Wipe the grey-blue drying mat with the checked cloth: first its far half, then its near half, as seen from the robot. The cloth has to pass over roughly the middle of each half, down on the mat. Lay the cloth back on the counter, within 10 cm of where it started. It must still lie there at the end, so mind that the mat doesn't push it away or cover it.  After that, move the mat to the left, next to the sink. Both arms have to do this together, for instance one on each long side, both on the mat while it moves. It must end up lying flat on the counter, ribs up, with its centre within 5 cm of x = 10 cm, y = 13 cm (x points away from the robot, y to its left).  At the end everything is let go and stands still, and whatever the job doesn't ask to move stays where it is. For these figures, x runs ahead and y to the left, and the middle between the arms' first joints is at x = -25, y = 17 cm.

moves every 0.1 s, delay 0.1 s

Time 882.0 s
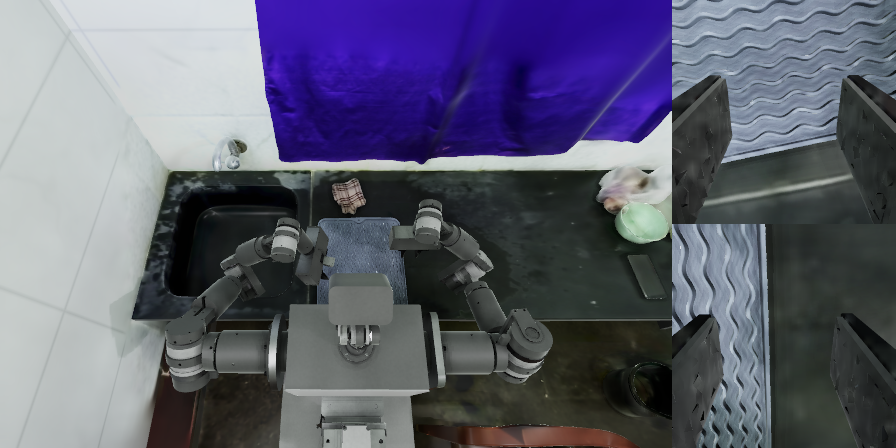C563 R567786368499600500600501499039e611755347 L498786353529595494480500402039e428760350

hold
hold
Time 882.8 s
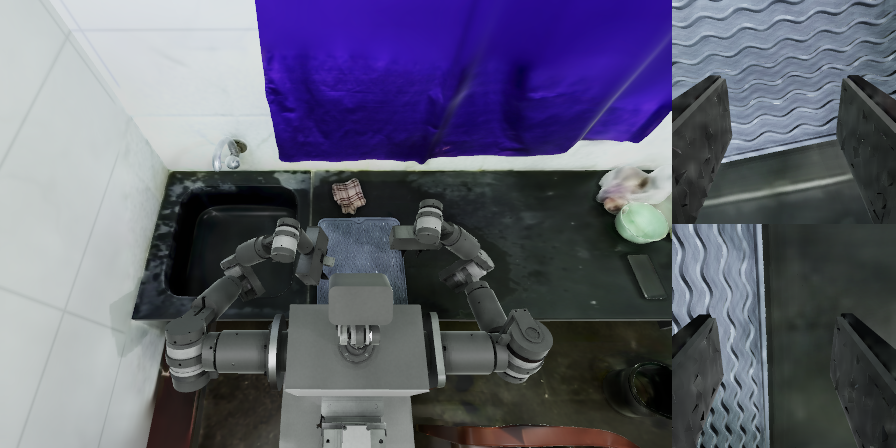C563 R567786368499600500600501499039e611755347 L498786353529595494480500402039e428760350

hold
hold
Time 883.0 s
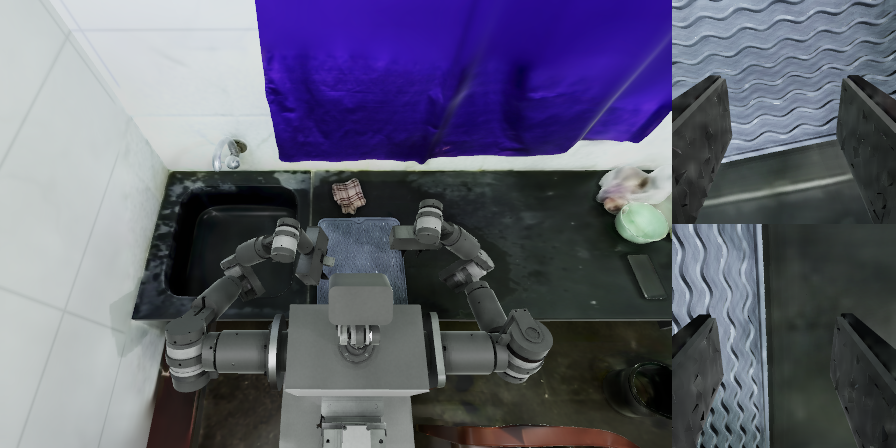C563 R567786368499600500600501499039e611755347 L498786353529595494480500402039e428760350

hold
hold
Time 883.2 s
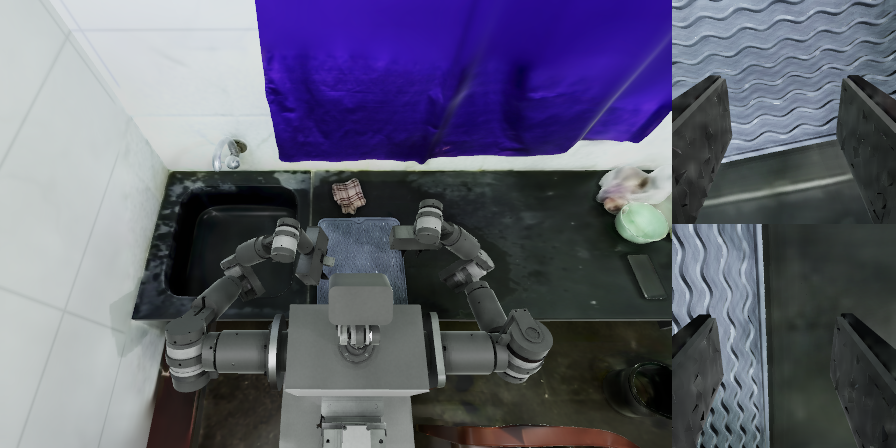C563 R567786368499600500600501499039e611755347 L498786353529595494480500402039e428760350

done
